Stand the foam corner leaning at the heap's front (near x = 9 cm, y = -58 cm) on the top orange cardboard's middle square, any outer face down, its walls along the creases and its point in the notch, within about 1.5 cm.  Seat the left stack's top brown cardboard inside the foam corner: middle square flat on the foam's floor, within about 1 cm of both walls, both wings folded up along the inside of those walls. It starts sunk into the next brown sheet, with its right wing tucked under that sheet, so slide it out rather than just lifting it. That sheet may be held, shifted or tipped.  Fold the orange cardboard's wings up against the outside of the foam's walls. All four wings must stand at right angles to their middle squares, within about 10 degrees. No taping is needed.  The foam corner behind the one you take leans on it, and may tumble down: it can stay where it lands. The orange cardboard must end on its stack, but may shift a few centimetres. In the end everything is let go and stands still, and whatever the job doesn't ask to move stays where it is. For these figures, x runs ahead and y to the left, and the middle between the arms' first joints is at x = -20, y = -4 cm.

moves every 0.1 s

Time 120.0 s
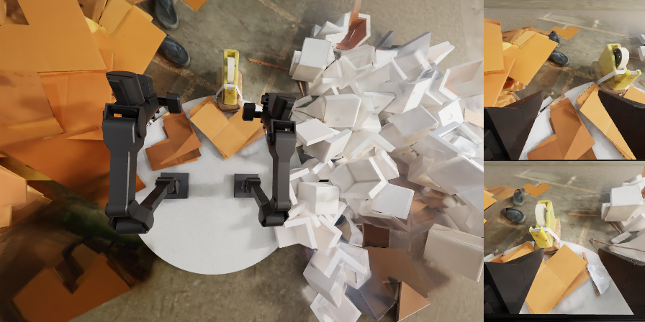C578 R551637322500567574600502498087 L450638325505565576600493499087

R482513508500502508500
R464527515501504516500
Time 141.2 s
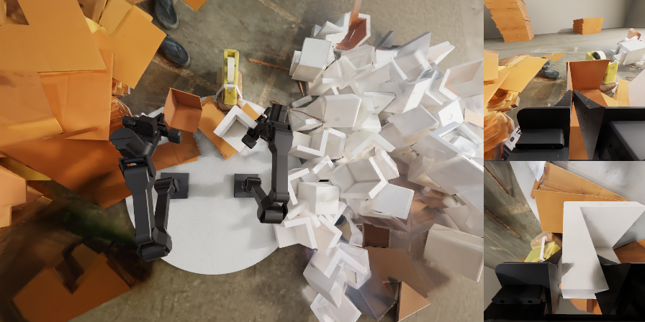C578 R544663306474586544438520424024 L451647309521535591597500477001

R480519486487505512490
R487523491490504509490
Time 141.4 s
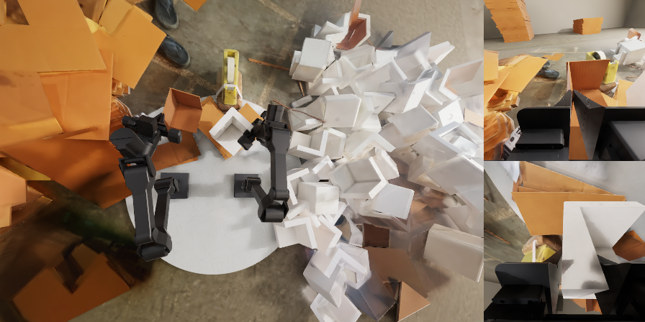C578 R540667303469587537433508426024 L451647309521535591597500477001

R494529497495502505490
R498532500
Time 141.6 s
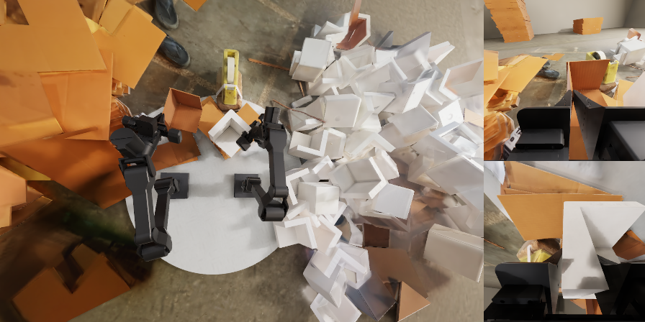C578 R539673302467587535433504426024 L451647309521535591597500477001

R500521501
R500507500
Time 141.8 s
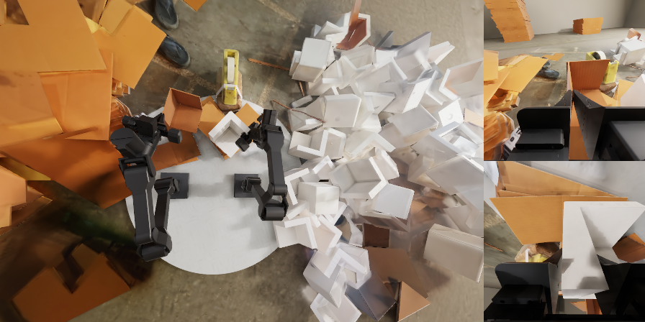C578 R539677302467587535433504426024 L451647309521535591597500477001

hold
hold
R501506500
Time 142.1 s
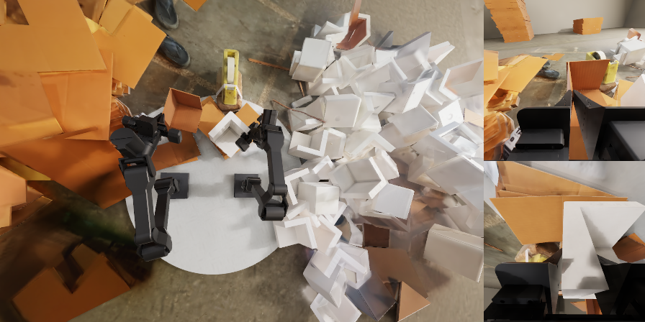C578 R539677302467587535433504426024 L451647309521535591597500477001

R502513501500500501490
R502516501500499502490
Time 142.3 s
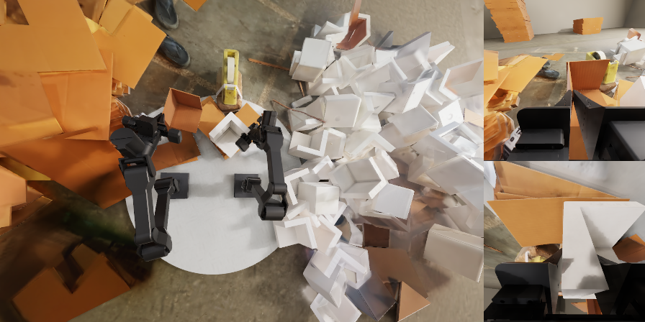C578 R540680302466587536432504427024 L451647309521535591597500477001

R501514501
R500511500
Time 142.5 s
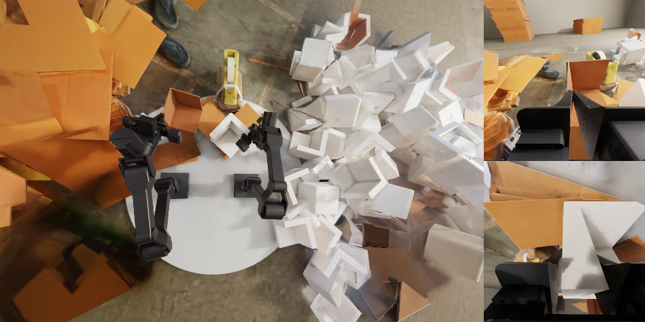C578 R540682302465587535433503426024 L451647309521535591597500477001

R500509500
R500505500500500501514
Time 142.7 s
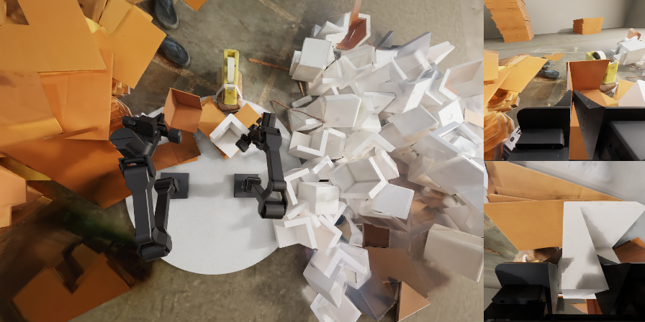C578 R540684302465587535433503426024 L451647309521535591597500477001

hold
R500500499500500500528
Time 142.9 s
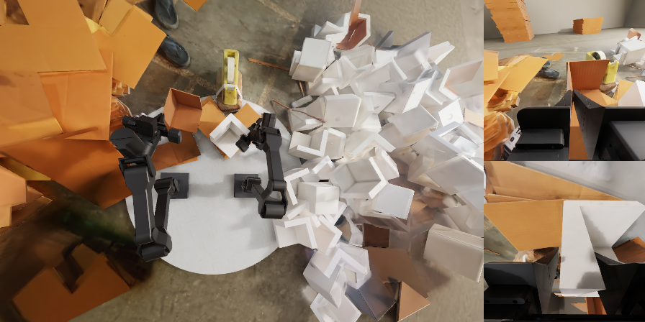C578 R540684302464586536433503426039 L451647309521535591597500477001

R500500499500500500513
R506488494500501500508
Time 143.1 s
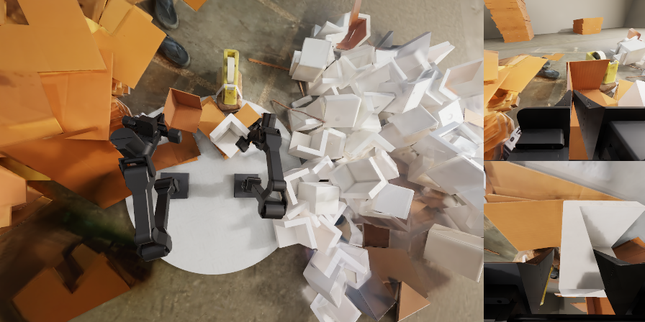C578 R540684302465586536433503426053 L451647309521535591597500477001

R511475489
R513468487
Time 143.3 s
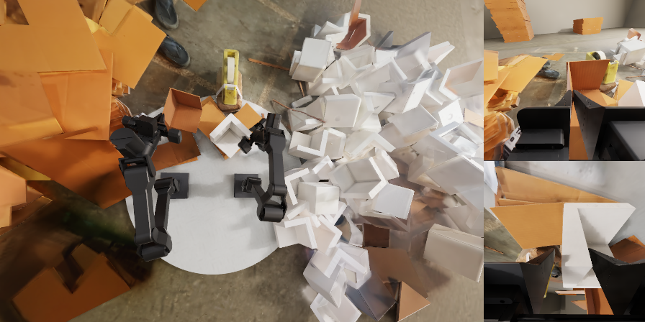C578 R543678300465586536432503427052 L451647309521535591597500477001

R512469486
R512468487
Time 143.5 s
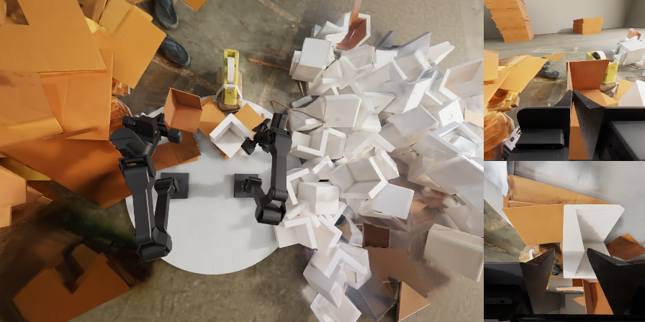C578 R545673298465586536432503427052 L451647309521535591597500477001

R512468486
R507481492
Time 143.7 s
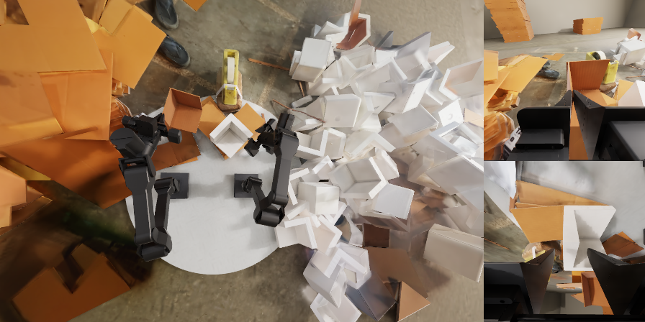C578 R547666295464586536432503427052 L451647309521535591597500477001

R502493498
hold
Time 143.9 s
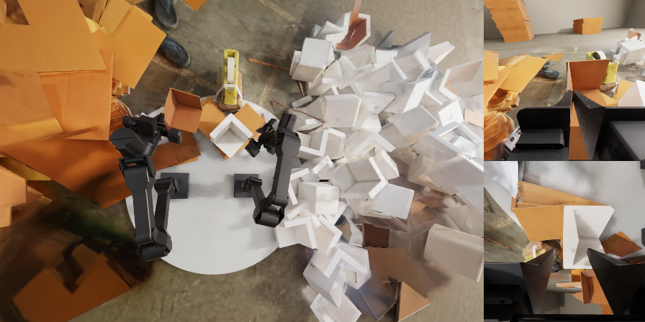C578 R547665295464586536432503426052 L451647309521535591597500477001

hold
hold
R510500517507493494500 L517485493500505499499
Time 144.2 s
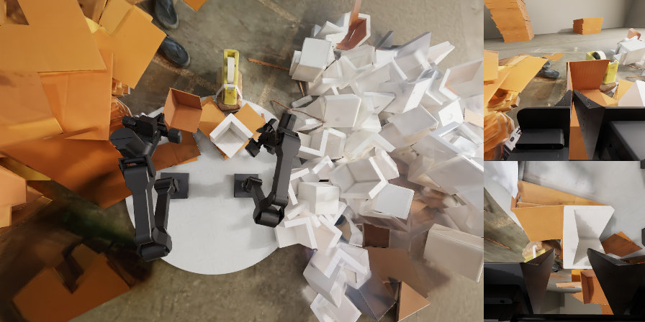C578 R548665296464586537433504426052 L452647309522535591597500476001

R521500534515487488500 L533469485501510499499
R526499540519484484508 L543461481501512500499
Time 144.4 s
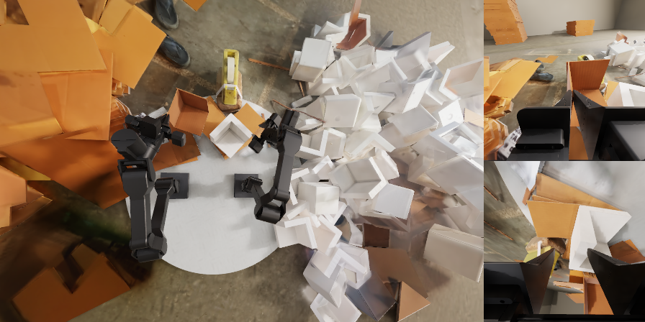C578 R553666303468584543442519420053 L460640306530534589595499468001

R525499539518485484508 L543464481501512500499
R524501536517485483509 L545469480501513500499
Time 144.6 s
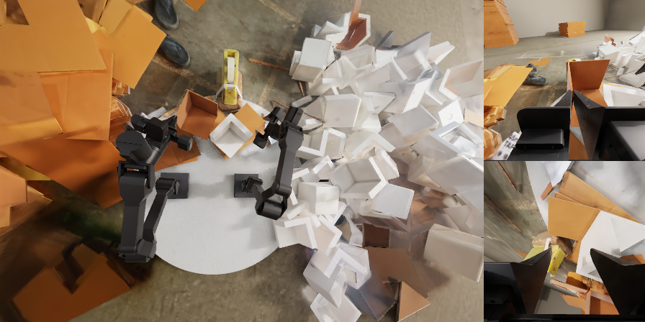C578 R557666309471583548450530419061 L467634303535534587593500463001

R524502534517485483500 L548474479501514499499
R524504529516486482507 L552484477501515499499
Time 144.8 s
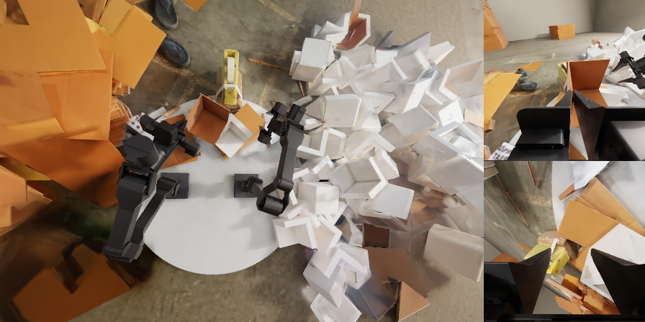C578 R563667317476579557467548419064 L480628297547533582587500451001

R523506527516487481505 L552493477501515499499
R521509523515487480508 L550506479501514500499
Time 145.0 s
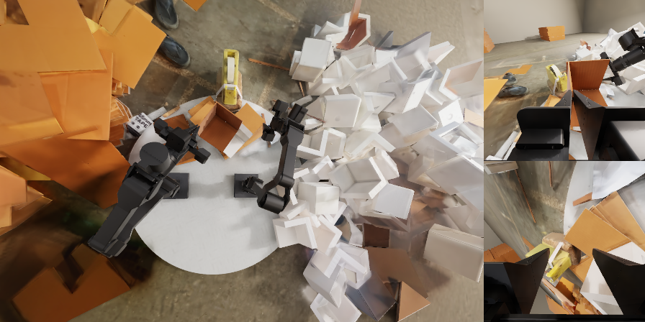C578 R568668323480575563482560422069 L490627292555532577581500442001

R520511520515487479500 L546514482501512500499
R519513517514488478507 L536525487501510500499
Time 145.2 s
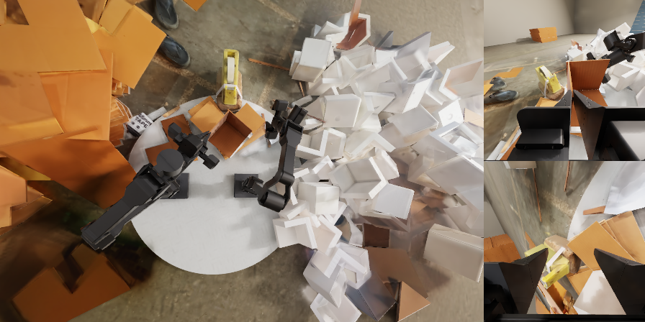C578 R571670326483572567494567426074 L497630289560532573577501437001

R518514514513489478500 L528530491501508500499
R517516511512490477507 L516536497500504500499
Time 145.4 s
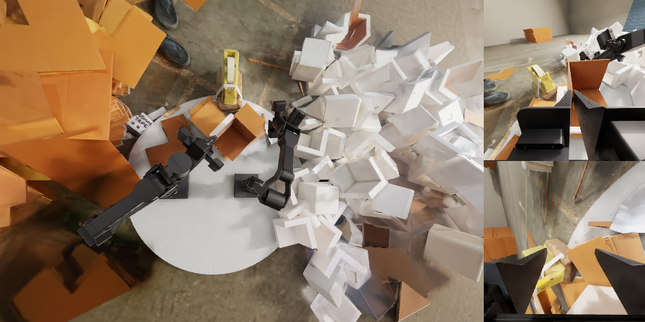C578 R575673329488568573511574433076 L503636287564531570574501432001

R516516508512490476505 L509540500
R515517505512491476508 L503543503
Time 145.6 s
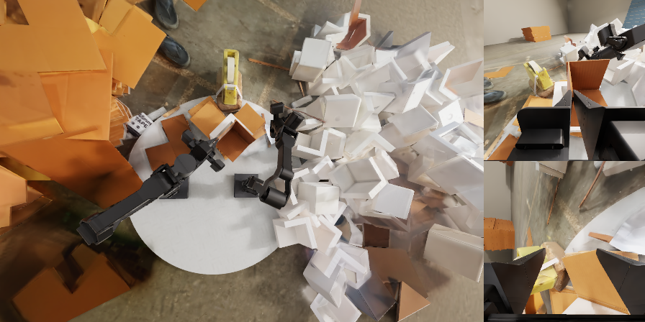C578 R579677331494562578532576443082 L505646287565532569573501431001

R514517504512492476500 L502544504
R509511502507495485500 L501544505
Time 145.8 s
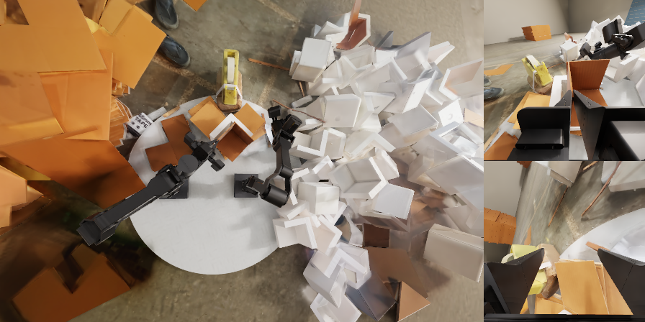C578 R581680331499556583546574451086 L505654288564532570573501432001

R503503500502499495500 L501544504
R500498500 L501526502
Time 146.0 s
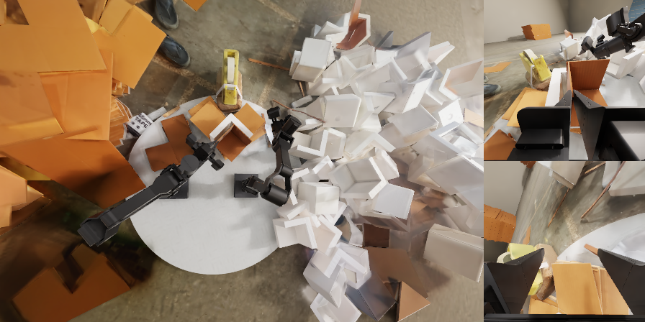C578 R582680331499556583548573451086 L505661288564531570573501432001

L500509500
hold
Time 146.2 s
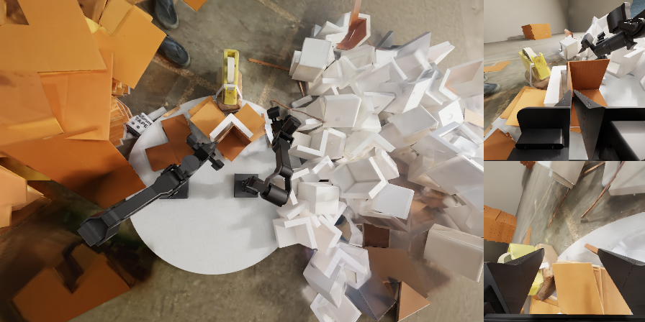C578 R581680331499556583547573451086 L505663288564532570573501432001

hold
hold
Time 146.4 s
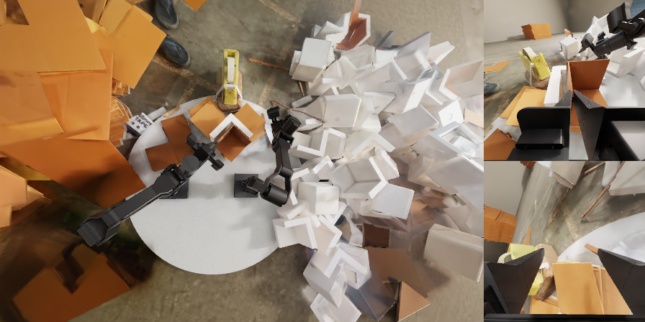C578 R581680331499556583547573451086 L505663288564532570573501432001

hold
L500507505501501500499
L500514509
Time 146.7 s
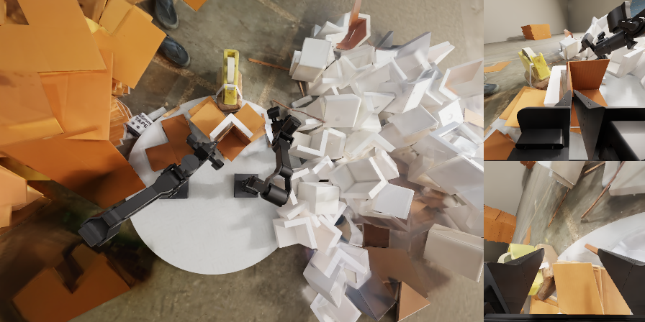C578 R581680331499556583547573451086 L505665290565531569573501431001

L499518511
L499517509500500499499
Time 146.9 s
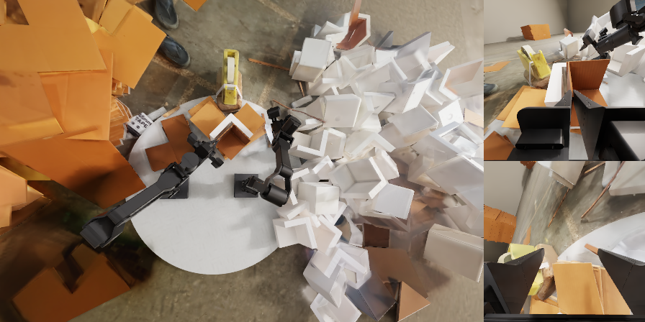C578 R581680331499556583547573451086 L505668292565531569573501431001

L499513508
L500510506
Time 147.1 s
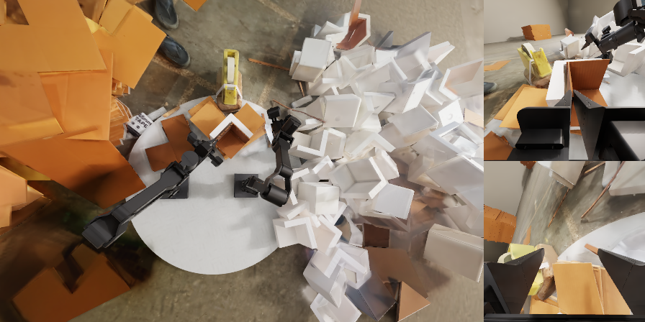C578 R581680331499556583547573451086 L505671293565530570573500432001

L500505503500500500514
L499503501500500501508
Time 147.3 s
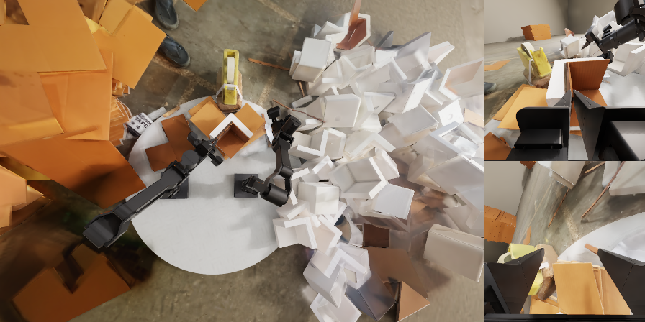C578 R581680331499556583547573451086 L505671294565530570573500431008

L500501500500500501507
L500501500500500500495
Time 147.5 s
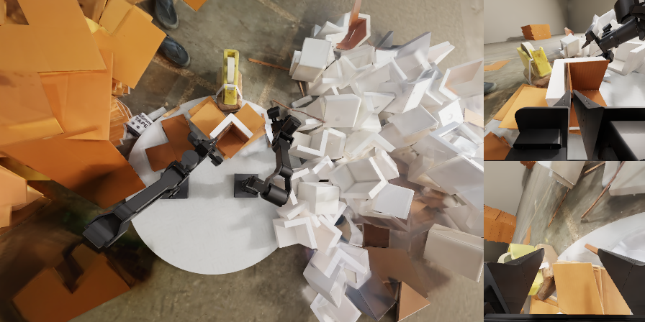C578 R581680331499556583547573451086 L505671294565530570573501431004

L500501500500500500506
L500501500
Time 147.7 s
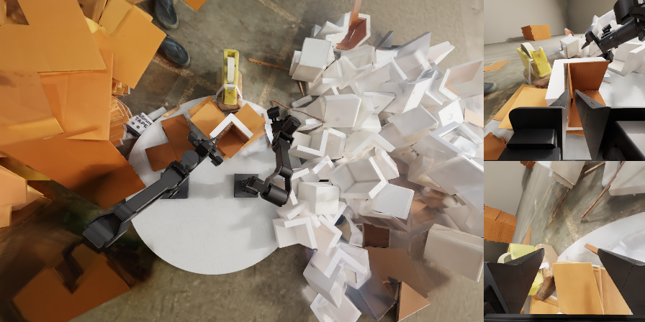C578 R581680331499556583547573451086 L505671293565530569573501431010

hold
hold
L493494492
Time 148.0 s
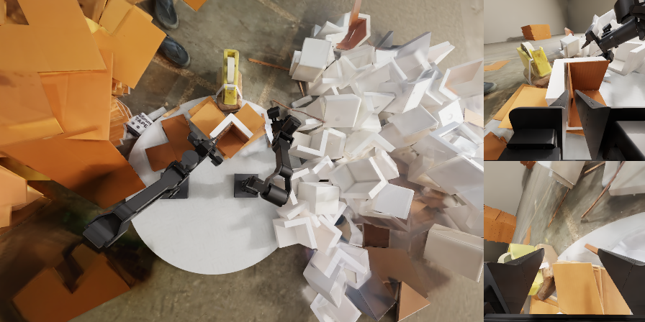C578 R581680331499556583547573451086 L504671293565530570573501431010

L486489484
L481490487496497497506
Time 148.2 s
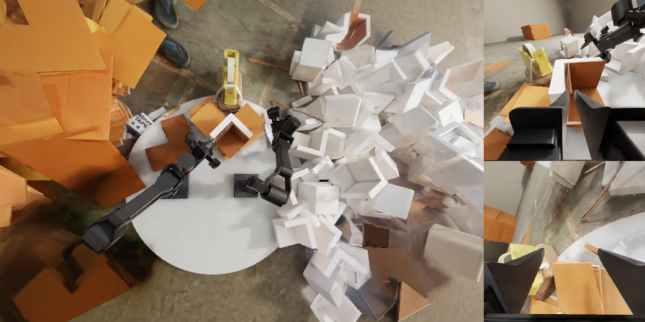C578 R581680331499556583547573451086 L501669290565531569573500431011

L479494493493494494506
L475500505487489489516
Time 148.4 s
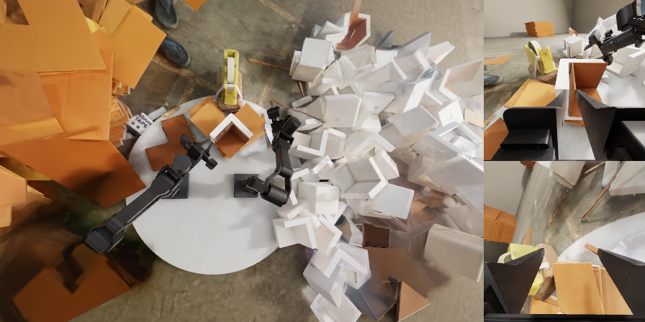C578 R581680331499556583547573451086 L497668290563532571577493436019

L473504512482486486512
L472506517480485483518
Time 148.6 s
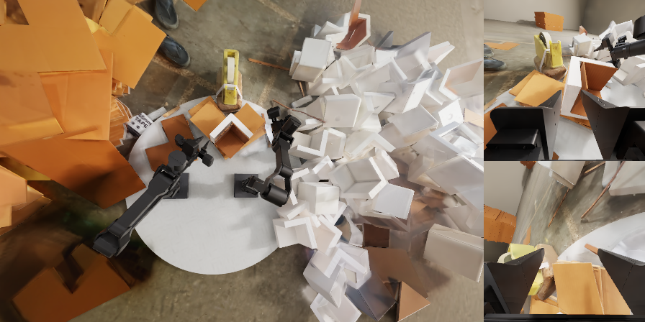C578 R581680331499556583547573451086 L491670293558535573581476447031

L472507518480485483509
L474509520479485483518
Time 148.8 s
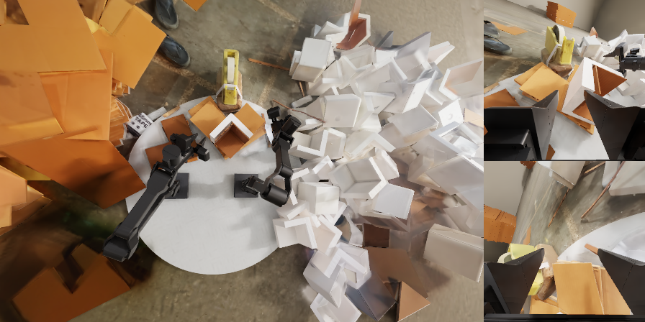C578 R581680331499556583547573451086 L485672296554540574583460460042

L477510521479484483510
R495505500496494498500 L480513524479484483516
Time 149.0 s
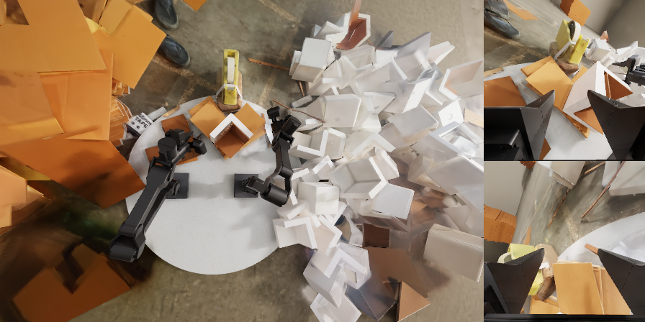C578 R581680331499556583548573451086 L481674300551545573581446477053

R490510499491489496500 L482515526480484483507
R488512498489486495500 L485516529480484483514
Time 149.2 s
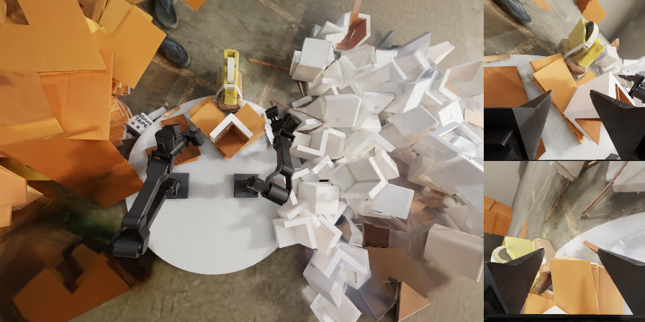C578 R580681331495560580553569451086 L478677304548549573578438491061

R487513497489486495500 L487518530479484483508
R487513497489486495500 L488519531479484483514
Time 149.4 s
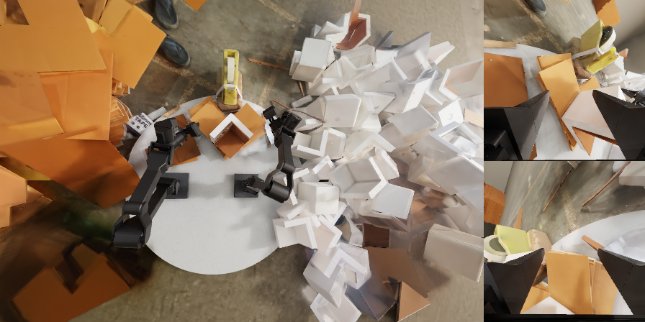C578 R577684331488568573561563452086 L475682311545556570568428514070

R487513497489486495500 L488519531480484483508
R487512498489486495500 L489520531480485483514
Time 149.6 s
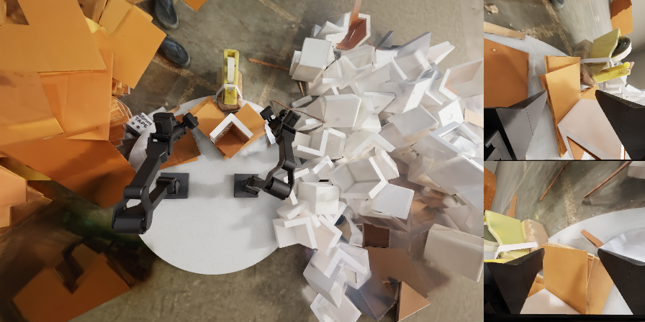C578 R574687330483573566568557454086 L473686317544561566557424532079

R488512498489487495500 L488519532480484483508
R492507499493492497500 L493511519488490490506
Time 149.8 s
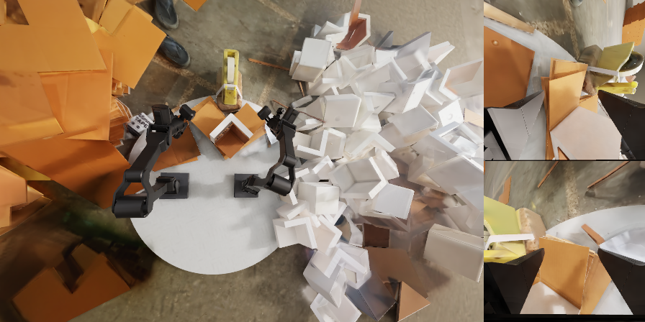C578 R571689330480578559573552456086 L471690322544564563545424547087

R497503499498497500500 L498504506496497497500
hold
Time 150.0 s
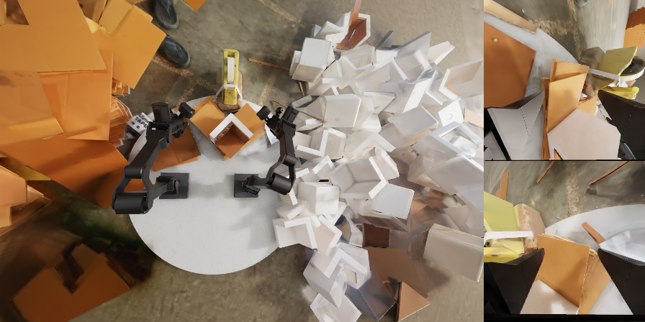C578 R571689330479578559574552457086 L471690323544565562544424549087

hold
hold
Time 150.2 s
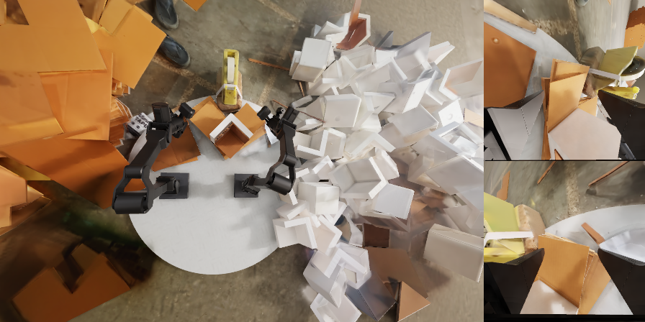C578 R572689330479578559574552457086 L471690323544565562544424548087

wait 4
R498507505500499500500 L503506505
R496514510499497499500 L506512509499501499500
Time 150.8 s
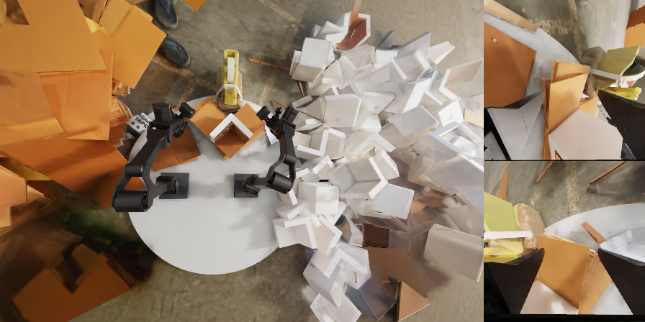C578 R571691331478579558574552457086 L472692324544565562544424549087

R495517513500496500500 L507515511
R496516514500497500500 L507515512500501500500
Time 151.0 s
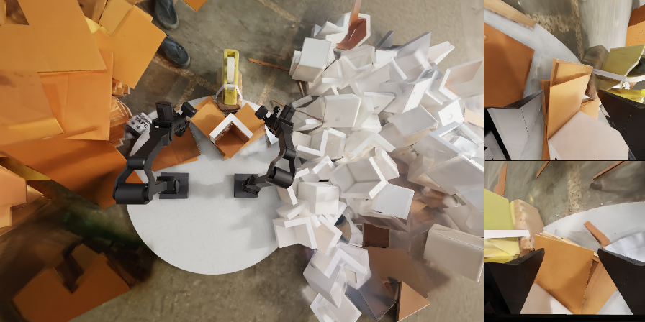C578 R570695333477579557575552459086 L473695326545565561544425549087

R495512509 L507510511
R493506505 L506505509
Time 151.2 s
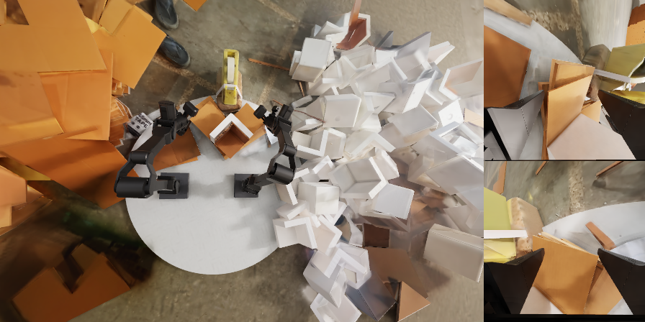C578 R569697335476579557576552460086 L475697328545565561544425548087

R495497500501499500500 L503496504
R497491498500498500500 L502490500
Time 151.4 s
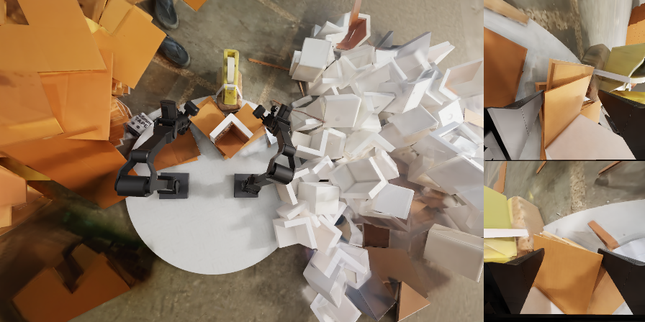C578 R568696335476579557576552460086 L475696329545565561544425548087

R497483496 L503485498
R495479496 L505482497
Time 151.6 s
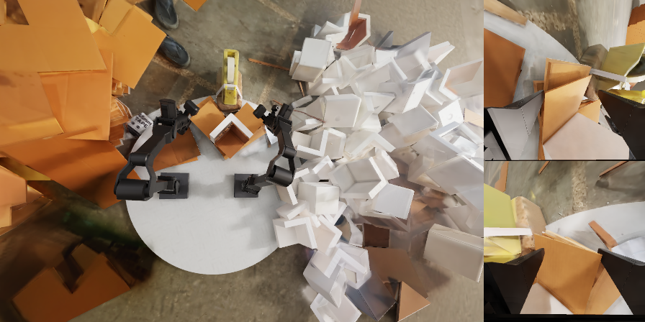C578 R567693334475579556576552461086 L476693328545566561545425548087

R494479494 L506479497
R494479494 L506479496
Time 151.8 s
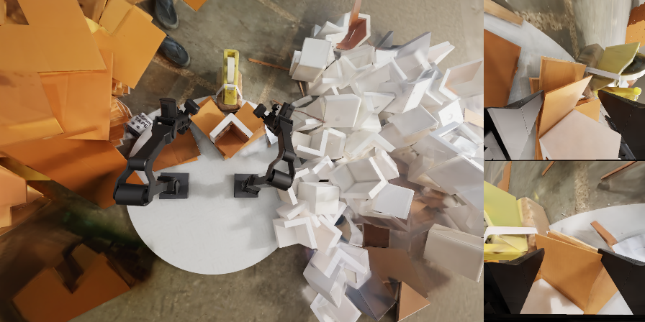C578 R566689333475579556576552461086 L477689327545566561545425548087

R496487497 L503488498
R499495500 L501496500
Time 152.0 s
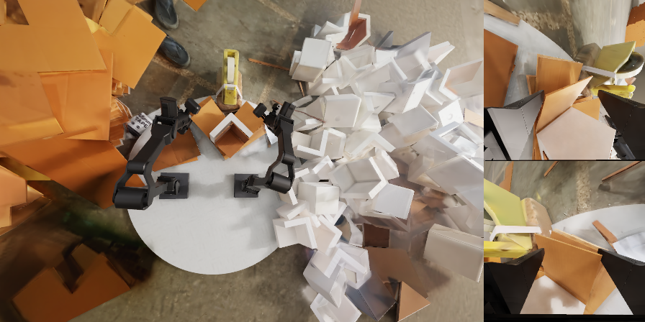C578 R565687332475579556576552461086 L478687327545566561545425548087

hold
hold
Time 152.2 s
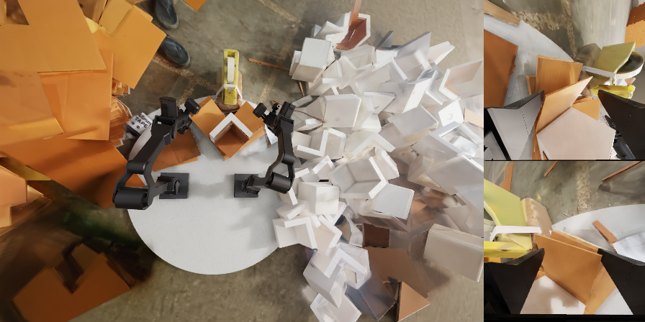C578 R565687333475579556576552461086 L478687327545565561545425548087

hold
R500503502 L500503503
R500507504 L500506506
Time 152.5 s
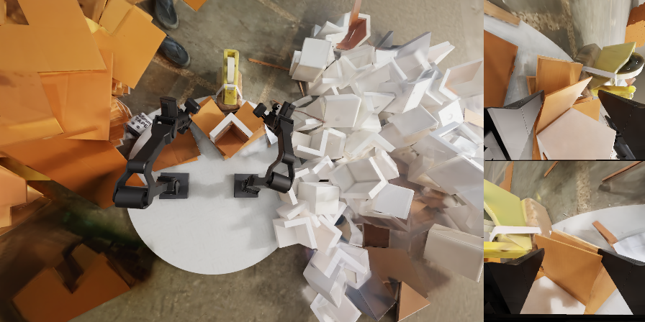C578 R565687333475579557576552461086 L478688328545566561544425548087

R499510505 L501507508
R498510505 L502507508
